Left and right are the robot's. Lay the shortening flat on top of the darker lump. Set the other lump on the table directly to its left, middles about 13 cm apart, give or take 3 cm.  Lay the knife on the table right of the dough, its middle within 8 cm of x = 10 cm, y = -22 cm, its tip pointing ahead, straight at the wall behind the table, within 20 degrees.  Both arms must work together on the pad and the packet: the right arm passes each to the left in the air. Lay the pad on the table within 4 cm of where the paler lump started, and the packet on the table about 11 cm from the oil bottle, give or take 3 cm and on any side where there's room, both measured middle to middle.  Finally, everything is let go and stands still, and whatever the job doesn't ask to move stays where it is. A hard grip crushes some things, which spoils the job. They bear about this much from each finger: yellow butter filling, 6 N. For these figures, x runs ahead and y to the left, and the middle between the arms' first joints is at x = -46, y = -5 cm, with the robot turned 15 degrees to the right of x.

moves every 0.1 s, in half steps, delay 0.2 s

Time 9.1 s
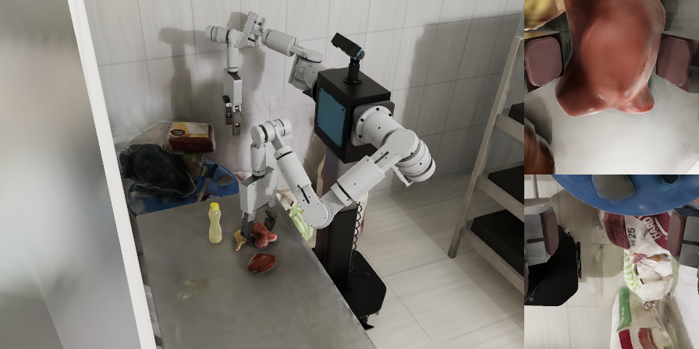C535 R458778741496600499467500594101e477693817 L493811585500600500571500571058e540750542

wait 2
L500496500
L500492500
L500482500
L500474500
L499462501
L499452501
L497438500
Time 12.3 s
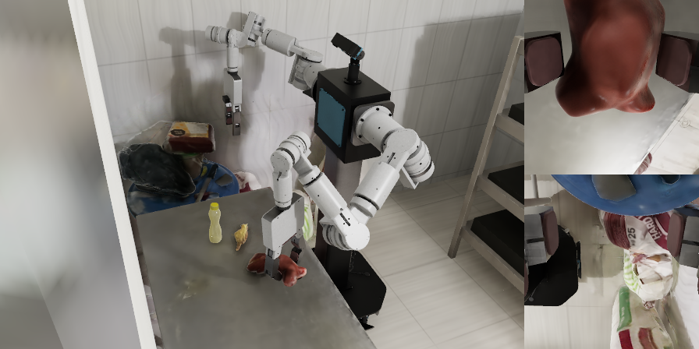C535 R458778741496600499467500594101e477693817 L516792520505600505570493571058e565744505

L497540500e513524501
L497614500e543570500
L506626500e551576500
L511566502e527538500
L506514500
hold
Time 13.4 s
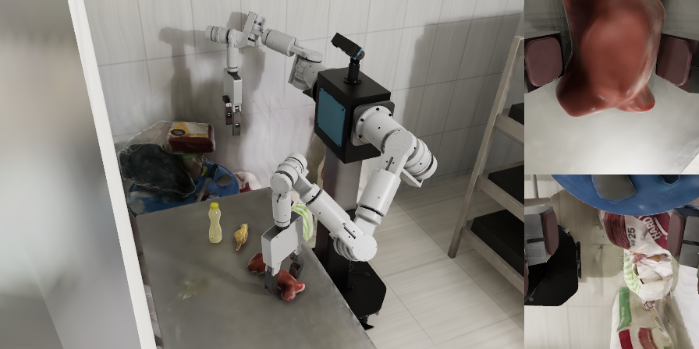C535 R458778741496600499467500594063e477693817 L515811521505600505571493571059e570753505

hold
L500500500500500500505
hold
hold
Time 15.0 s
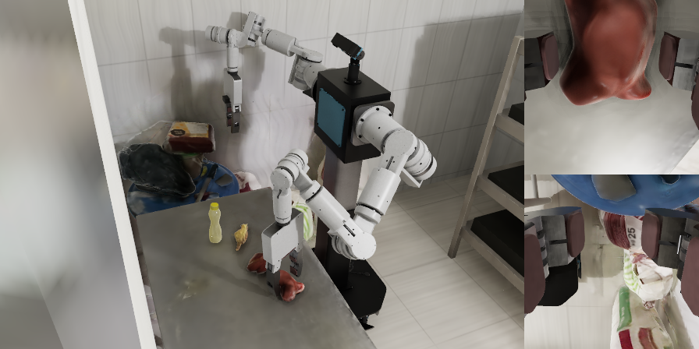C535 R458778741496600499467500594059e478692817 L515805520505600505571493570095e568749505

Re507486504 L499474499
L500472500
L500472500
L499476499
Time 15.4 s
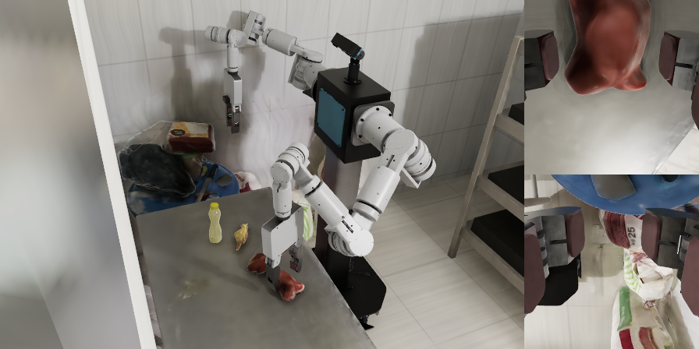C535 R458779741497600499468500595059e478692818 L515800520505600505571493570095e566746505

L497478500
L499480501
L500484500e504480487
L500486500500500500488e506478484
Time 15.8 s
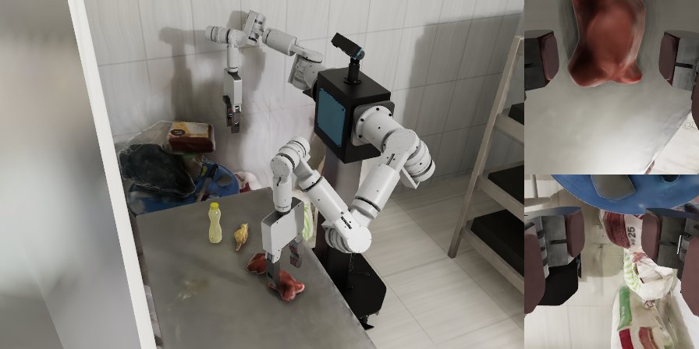C535 R458779742497600499468500595059e478691818 L515795520505600505571493570095e565743505

Re506486503 L500486497500500500488
Re507486504 L499486499
L500488500
L500488500
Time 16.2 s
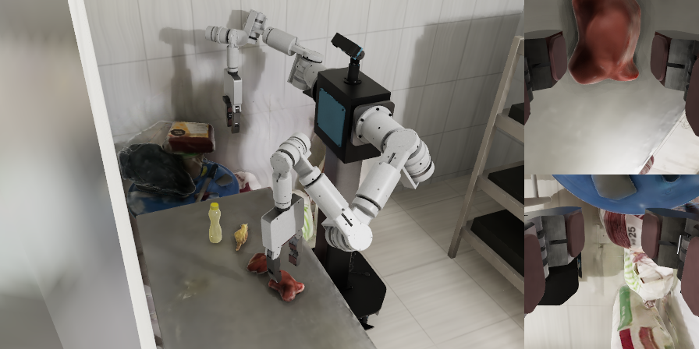C535 R458779741497600499468500595059e479690818 L515792521505600505571493570081e565740504

L500490500
L500490500
L500492500e505484491
L500492500e507484490
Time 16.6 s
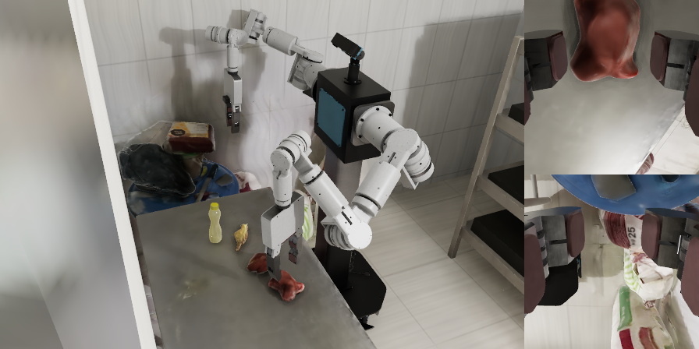C535 R458779742497600499468500595059e479690818 L515790520505600505571493570081e564738503

L503492497
Re506488503 L500494500
Re506486503 L500494500
L500494500
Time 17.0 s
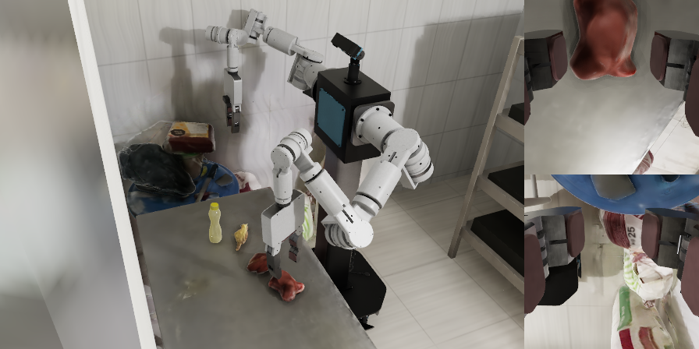C535 R458779741497600499468500595059e479689818 L515789521505600505571493570081e564736502

L500496500
L500496500
L500494500
L500494500
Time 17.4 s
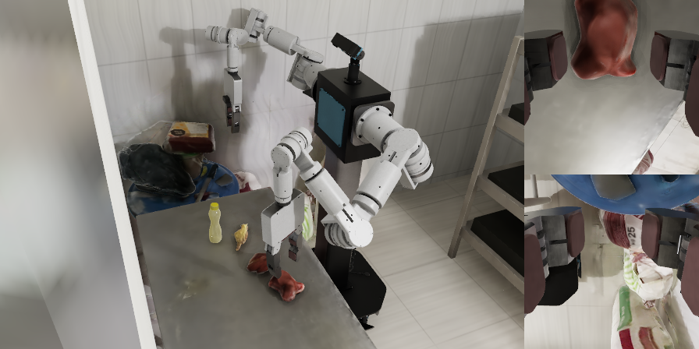C535 R458779742497600499468500595059e480688818 L515788521504600505571493570081e564736502

L500496500
L500496500
L500494500e504488493
Re506488503 L500494500e504488493
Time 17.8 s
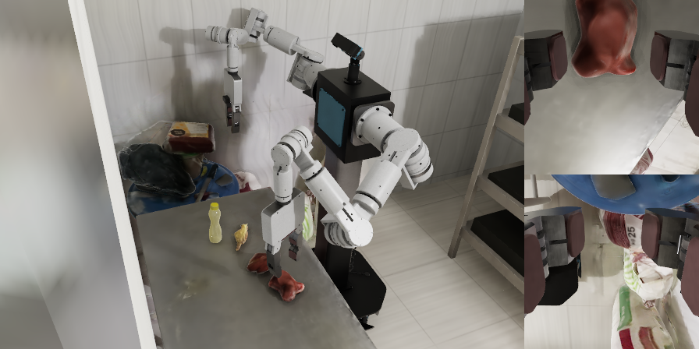C535 R458779742497600499468500595059e480688819 L515787520505600505571493570081e564735502

Re506486503 L500496497
hold
hold
hold
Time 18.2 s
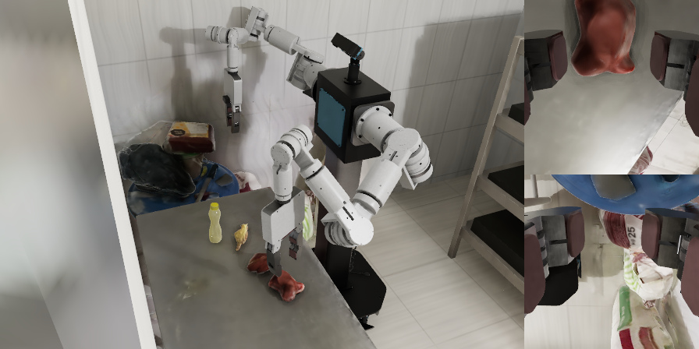C535 R458779742497600499468500595059e481687819 L515786521505600505571493570081e564733502

hold
L488504516500504500500e488500511
L457516560501518499500e458502535
L419528618503534500500e424502566
L397534666501548501500e401498599
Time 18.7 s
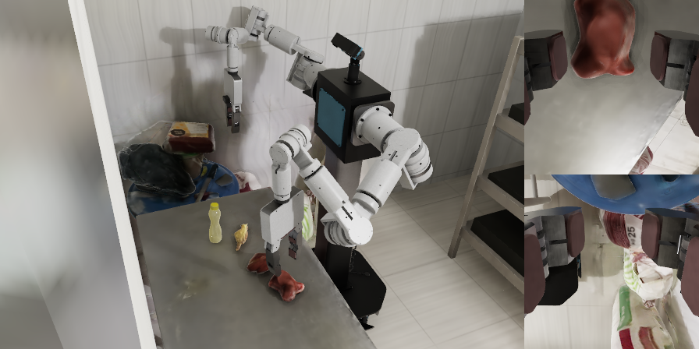C535 R458779742497600499468500595059e481686819 L511787526506600505575492566081e559733507

L392532699497556503500e394488625
L397526711492560506500e399478643
L411518710488560511500e413472651
L428510691487554512500e436470641
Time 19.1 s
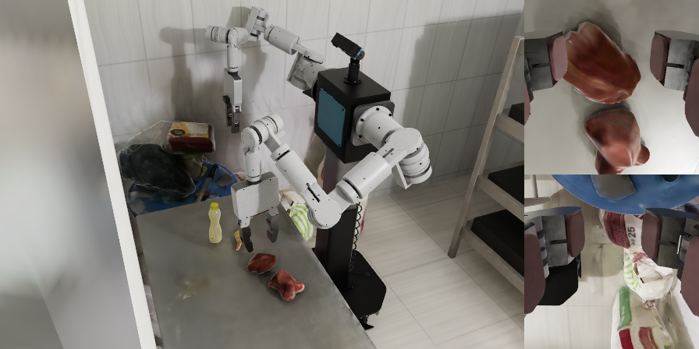C535 R458779742497600499468500595059e481686819 L489795566505600501595495532081e541731529

L449502653488544511500e457472614
L474498589493526507500e478482569
L492498533497510503500e493494526
L497500506
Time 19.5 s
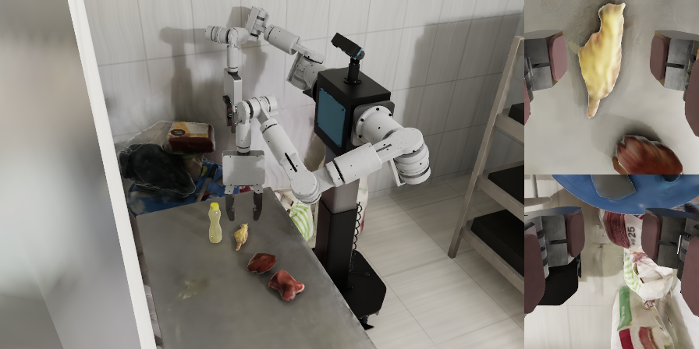C535 R458779742497600499468500595059e481686819 L477796598496600494600504500081e529726552

hold
hold
hold
L497530476503504500500e510522474
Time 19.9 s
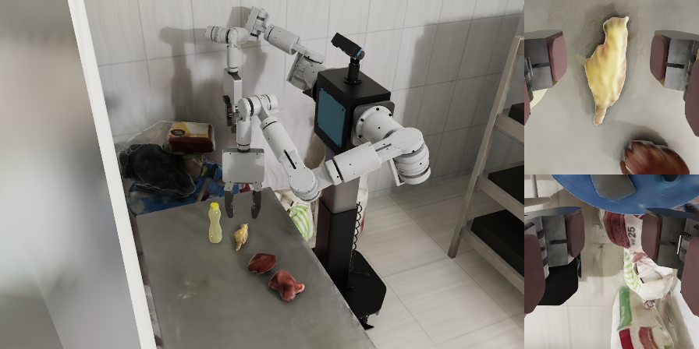C535 R458779742497600499468500595059e481686819 L477796598496600493600504500081e530728551

L492586431507510498500e533562425
L497598419507508498500e541568418
L505552456e522536458
L505512491
hold
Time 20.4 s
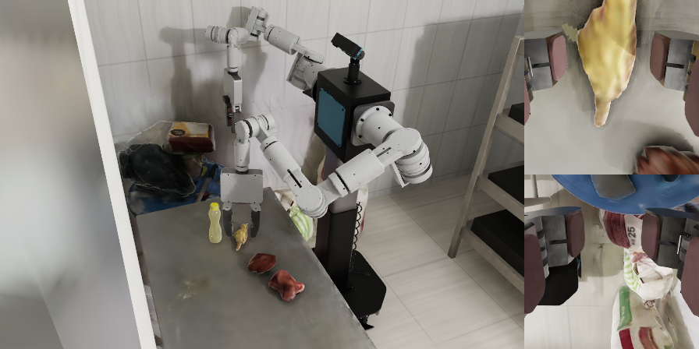C535 R458779742497600499468500595059e481686819 L476811585496600497600504495081e534735542

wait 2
L499500501
L500504500
L500504500e501530523
L500504500e502534528
L502506507
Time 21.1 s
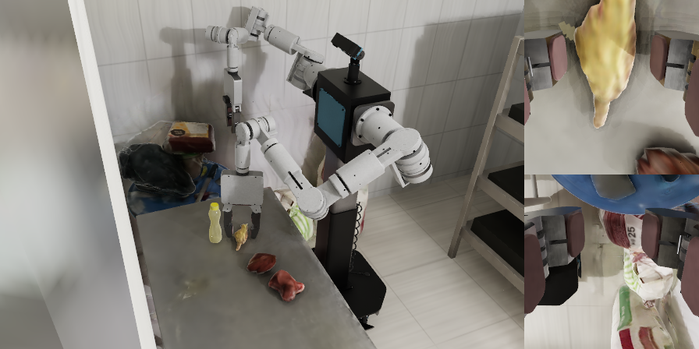C535 R458779742497600499468500595059e481686819 L475811585495600497600505495081e535738542

L499504501
L499504501
L500504500e502518515
L500504500e501520517
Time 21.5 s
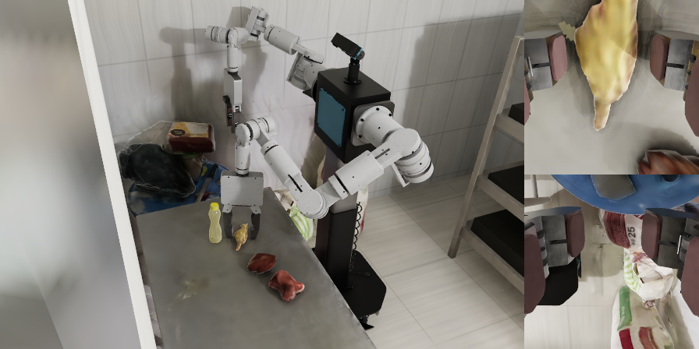C535 R458779742497600499468500595059e481686819 L476812585496600497600504495081e535741545

L502504504
hold
hold
L500498500
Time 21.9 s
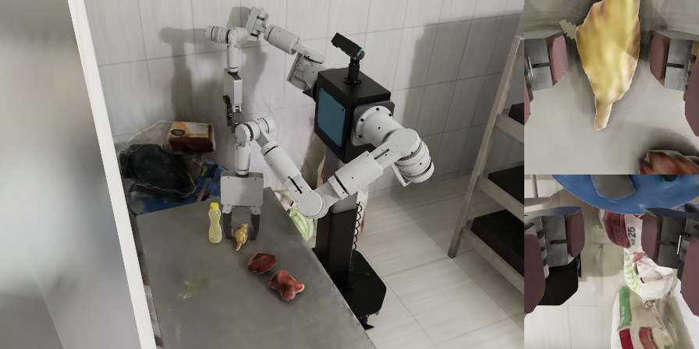C535 R458779742497600499468500595059e481686819 L475812585495600497600505495081e535743547

L500496500
hold
L500498500500500500495
L500498500499500499495
L500502500499500499493
L500502500500500500495
L500502500500500497493
L500504500500500497493
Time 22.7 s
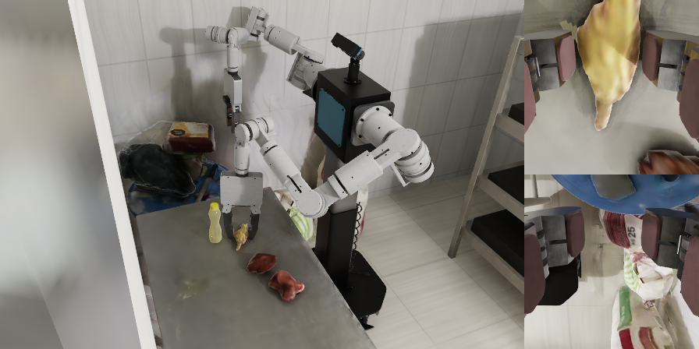C535 R458779742497600499468500595059e481686819 L475812585496600497600504495069e535743547

L500504500500500497493
L500504500500500497493
L500502500500500497494
L500500500499500499493
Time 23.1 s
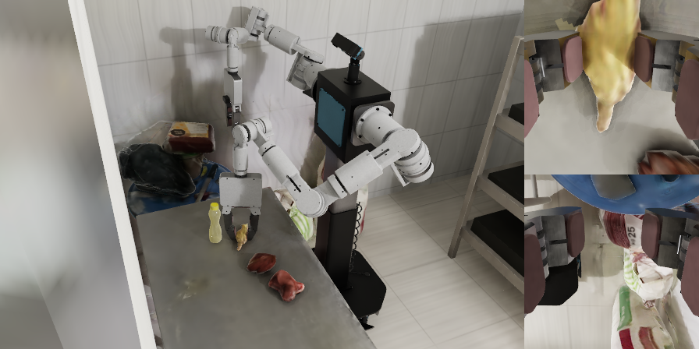C535 R458779742497600499468500595059e481686819 L475813584498600496600502495053e535742548

L500500500500500500510e499506510
L500498500500500500495e500506508
L501494501
L500488500
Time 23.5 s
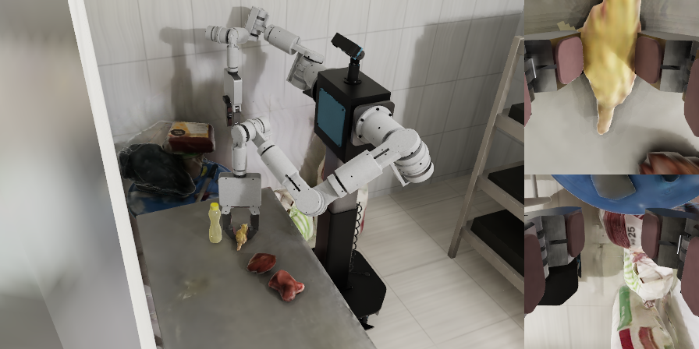C535 R458779742497600499468500595059e481686819 L475813585498600497600501495042e534742549

L500486500
L500484500
L501474499
L503464500
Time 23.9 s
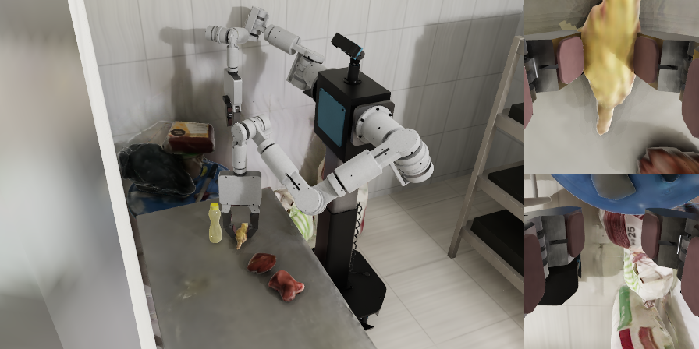C535 R458779742497600499468500595059e481686819 L475810585498600496600502494041e534741549

L506448500
L508434500
L511416499
L514404499
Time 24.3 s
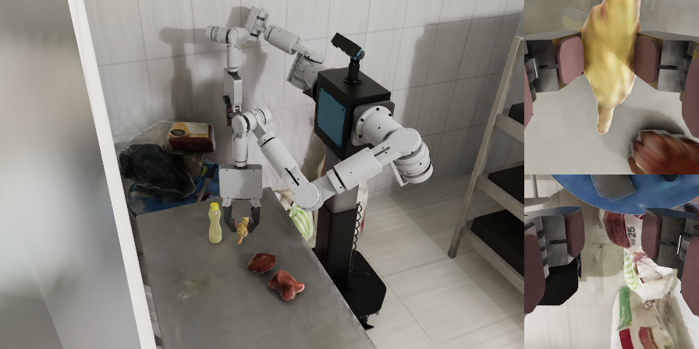C535 R458779742497600499468500595059e481686819 L477800585499600496600501494041e532735550

L506444500
L500486500
hold
hold
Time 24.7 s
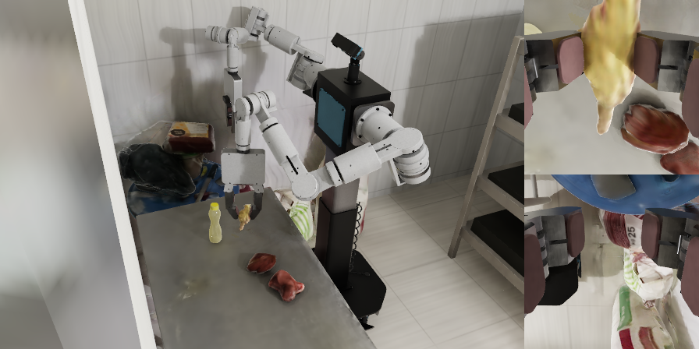C535 R458779742497600499468500595059e481686819 L479787585498600496600502494041e530729550

L507504477e505510486
L527512422503502497500e522528442
L552518367e545546398
L569518336501502501500e566552379
L572516344499502501500e569546390
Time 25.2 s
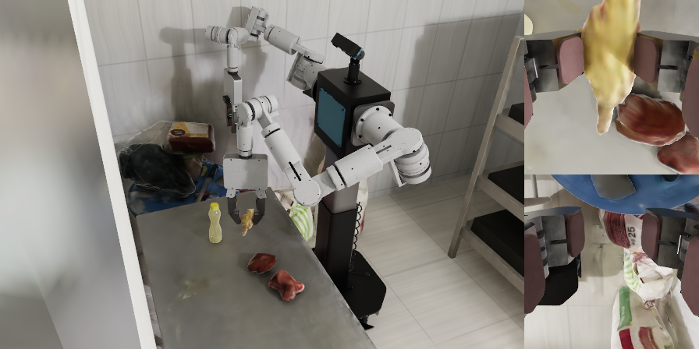C535 R458779742497600499468500595059e481686819 L485789570499600498600501493041e535733541

L554510395e549528431
L522504458e521510473
L502502491
hold
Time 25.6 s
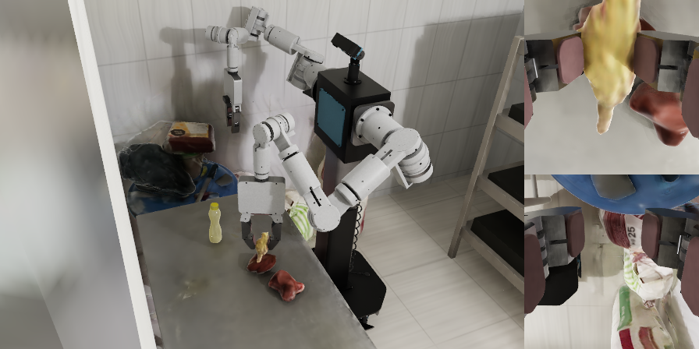C535 R458779742497600499468500595059e481686819 L496791547499600497600501492041e545739524

hold
hold
L501516499e506512500
L506546500e517532493
L507552498e521536492
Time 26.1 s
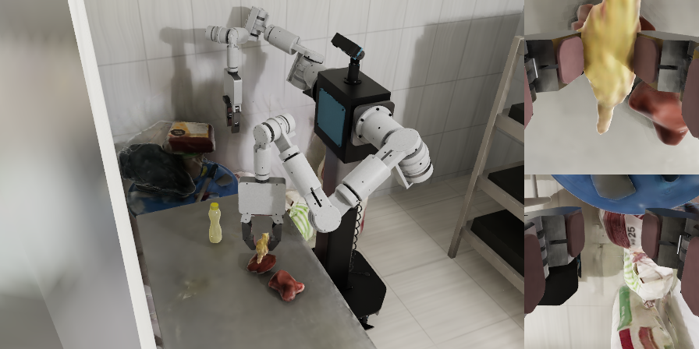C535 R458779742497600499468500595059e481686819 L496793548499600497600501492041e546741523

L507526498e511518497
L504506498
hold
hold
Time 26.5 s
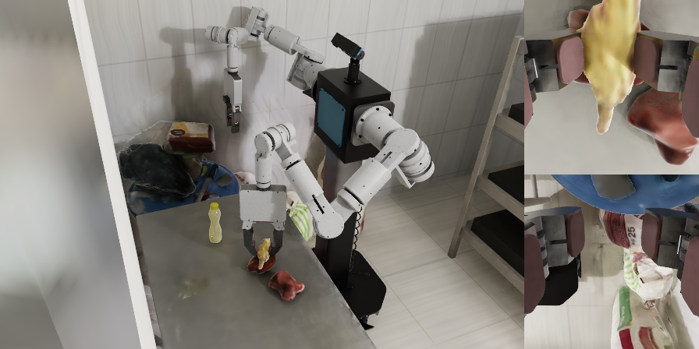C535 R458779742497600499468500595059e481686819 L497799548499600497600501491041e548745523

hold
L500498500500500500513
L499498499500500500513
L499498499500500500512
L500498500500500500513
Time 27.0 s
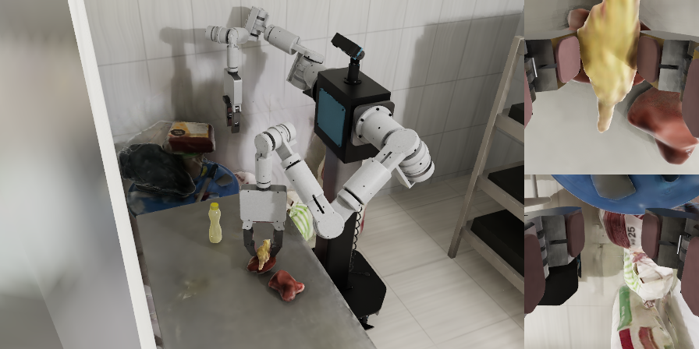C535 R458779742497600499468500595059e481686819 L497799548499600497600501491051e548745523

L500498500500500500518
L500498500500500500518
L500488500500500500512
L500480500500500500508
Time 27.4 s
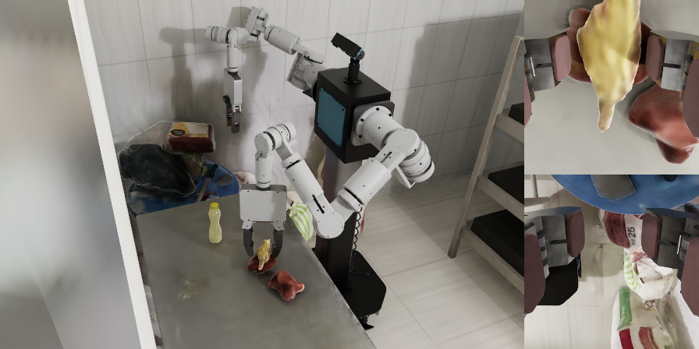C535 R458779742497600499468500595059e481686819 L497799548499600497600501491078e548744523

L500462500
L500446500
L497436500500500500484
L497434500500500500485
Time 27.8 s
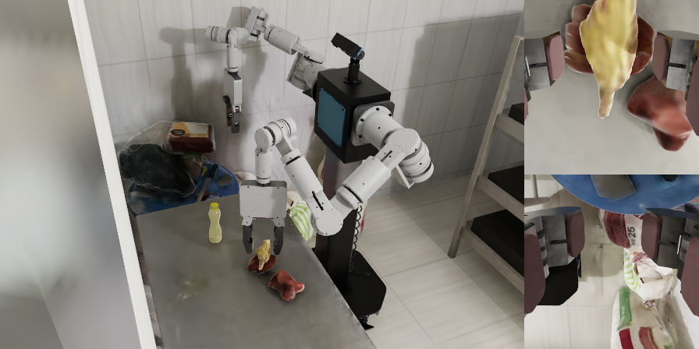C535 R458779742497600499468500595059e481686819 L497790547499600497600501491078e545738524

L496432502499500501484
L496430502500500503484
L497458500
L500488500
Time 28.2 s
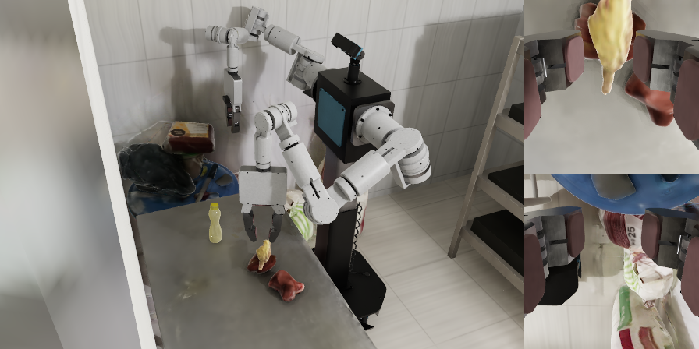C535 R458779742497600499468500595059e481686819 L496777547498600497600501491051e542731525

hold
hold
hold
hold
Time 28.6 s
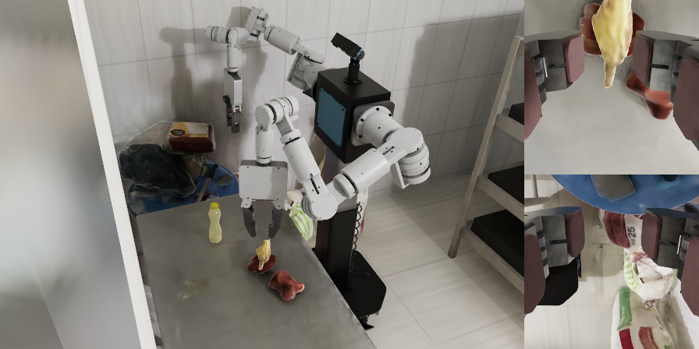C535 R458779742497600499468500595059e481686818 L496775547498600497600502491053e541728525

hold
R497500497500498500500e499500499
R489502488500492500500e491500489
R482506476500486500500e483498477
R473510465500478500500e477498466
R463514454500472497500e471500455
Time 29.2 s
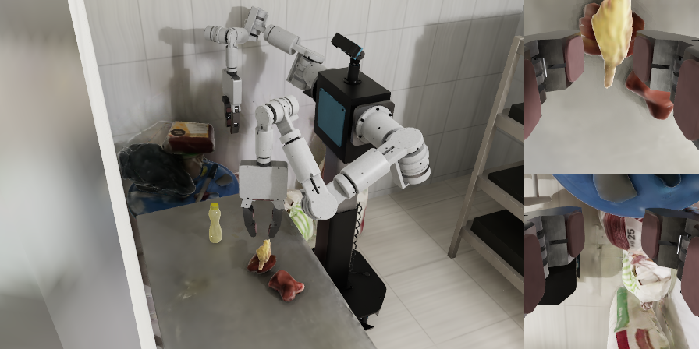C535 R455779737497600499459500591059e478686814 L496775547498600497600502491053e541728525

R457520446500468497500e466502445
R456526439501464499500e464504438
R455530433501462499500e464508433
R455534430500458500500e465512428
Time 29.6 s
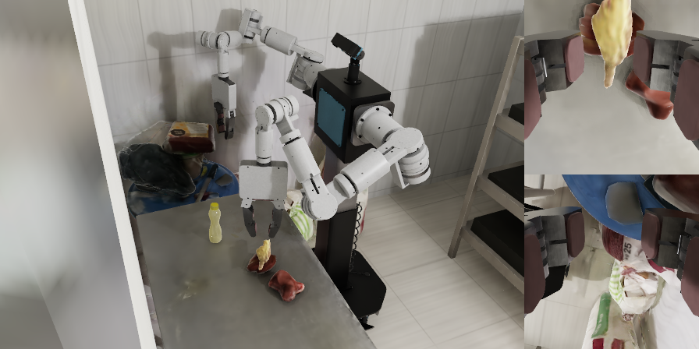C535 R447782727498600498440500580059e472687805 L496775547498600497600502491053e541728525

R456540429500456500500e468516428
R459544429501458499500e469518421
R464546430501460499500e473520422
R469546432501460499500e477520423
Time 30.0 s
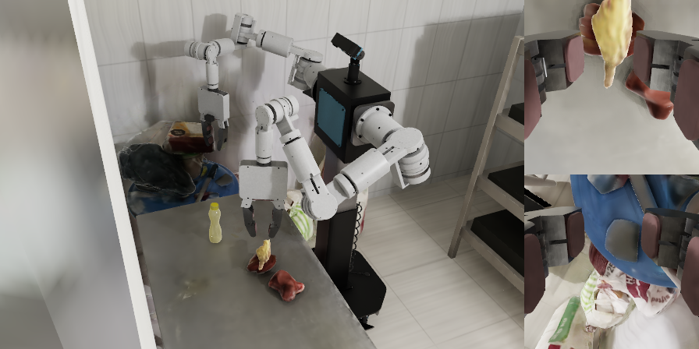C535 R437790712499600498417500556059e465689790 L496775547498600497600502491053e541728525

R475546438501462499500e483522429
R478544443503466500500e486522434
R483540453501470501500e491520444
R489532461500476500500e494516459
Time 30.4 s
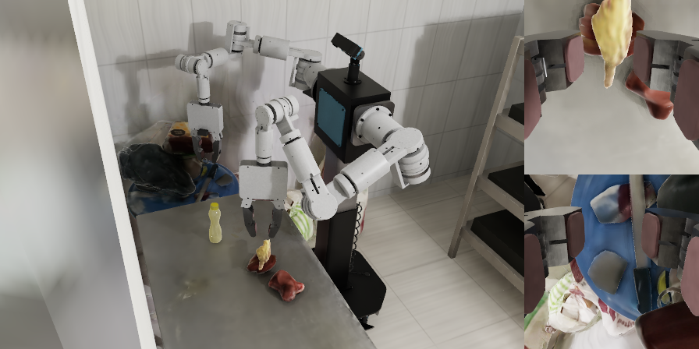C535 R430800698500600499404500529059e461693775 L496775547498600497600502491053e541728525

R494524473501484499500e497512468
R498516485501490499500e497508479
R498506493e500504494
hold
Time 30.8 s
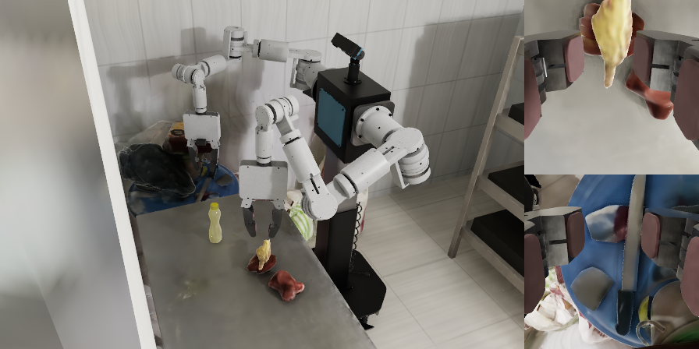C535 R428805692500600500401500516059e460696768 L496775547498600497600502491053e541728525

hold
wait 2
R499516510503500500500e500506494
R496554537518502498500e497520468
R496596574535502497500e497540428
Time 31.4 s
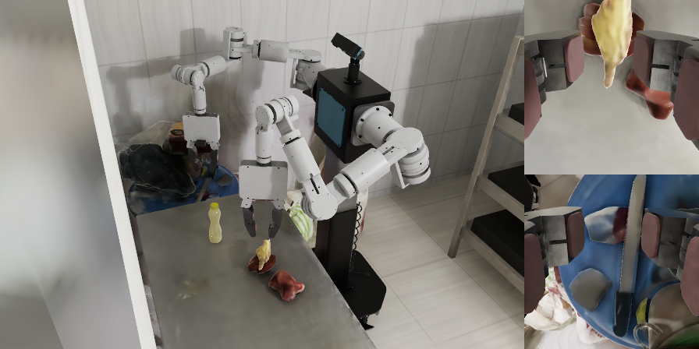C535 R428807693500600501401500516059e460698764 L496775547498600497600502491053e541728525

R501618600547500496500e502558405
R509616618555498496500e512572387
R512596621556496497500e523576381
R516566608554494500500e533574388
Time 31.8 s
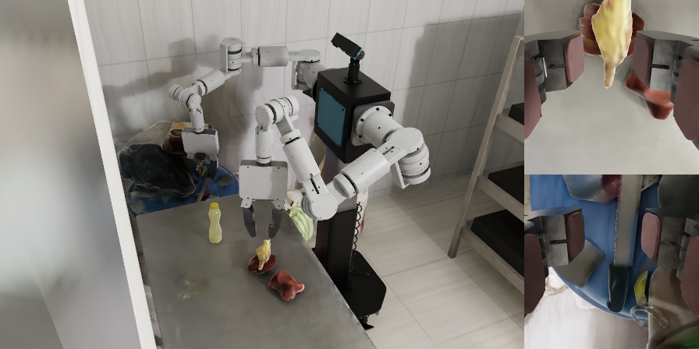C535 R426829714502594534401497516059e461708748 L496775547498600497600502491053e541728525

R513536587547496502500e540566401
R513516560536496502500e538554421
R510506531520498502500e524532455
R505502510508498500500e512514481
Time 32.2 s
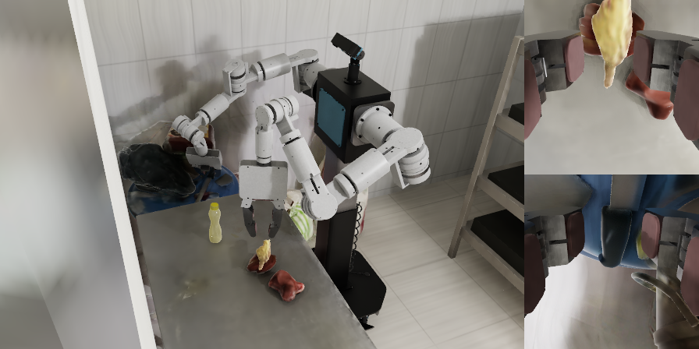C535 R429839734500576565401491510059e467721728 L496775547498600497600502491053e541728525

hold
hold
hold
hold
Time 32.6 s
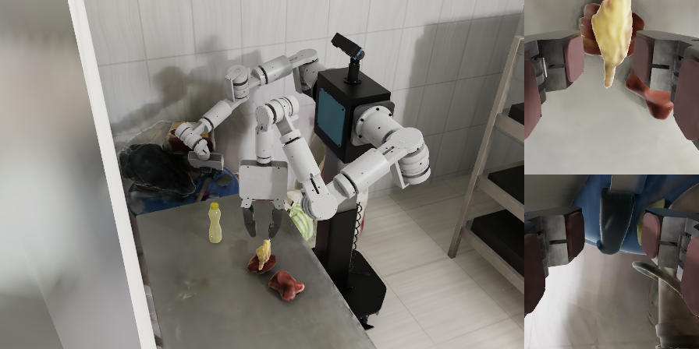C535 R429839736499574567401490509059e469724726 L496775547498600497600502491053e541728525

R495512517e492504517
R491534549e481512545
R496538553e479512551
R499518528e489504528
R500504508
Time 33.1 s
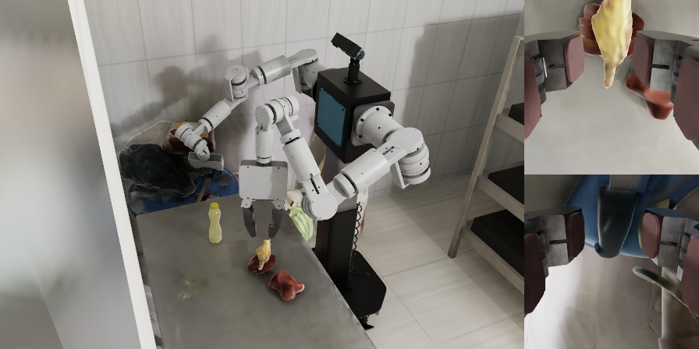C535 R428844743500574567401491509059e467725729 L496775547498600497600502491053e541728525

hold
hold
hold
R499502499499500501495
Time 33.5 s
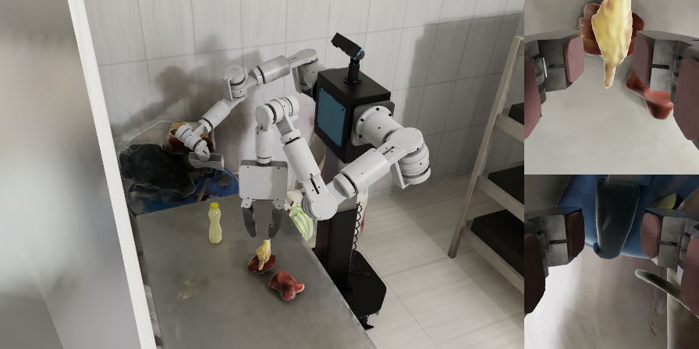C535 R429845743500574567401491509056e466726732 L496775547498600497600502491053e541728525

R500504500500500500495
hold
R500502497
R500504497
R500506500
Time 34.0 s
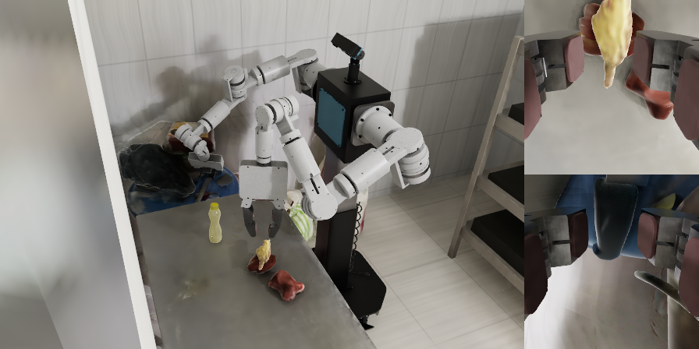C535 R429845744500574567401491510053e466726732 L496775547498600497600502491053e541728525

R500506500
R500504500
R500504500
R500504500
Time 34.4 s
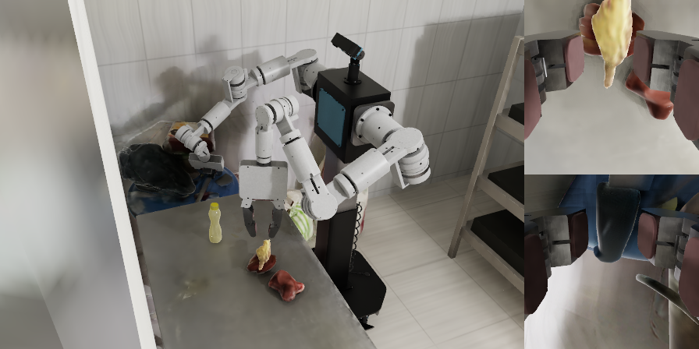C535 R429846744500574567401491510053e466727731 L496775547498600497600502491053e541728525

R500504500
R500504500
R499504499
R500500500
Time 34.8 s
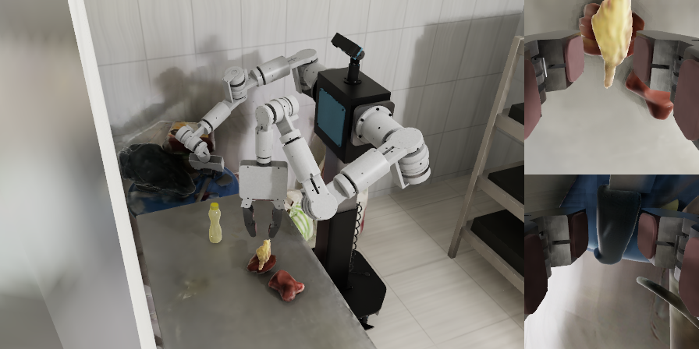C535 R429847744500574567401491510053e467727731 L496775547498600497600502491053e541728525

R500500500
hold
hold
hold
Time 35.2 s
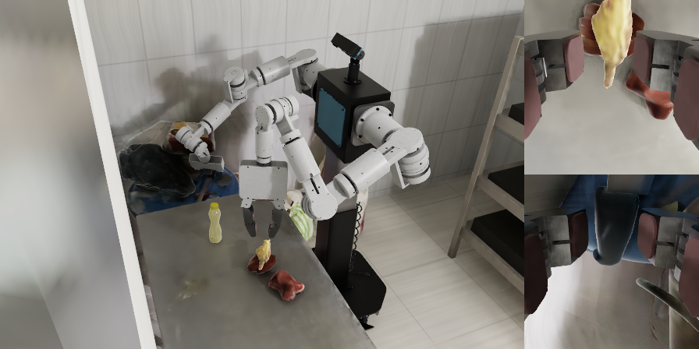C535 R429847744500574567401491510053e467728731 L496775547498600497600502491053e541728525

R500502500500500500494
R500502500500500500494
R500504500500500500494
R500506500500500500491
R500504500500500500511
R500504500
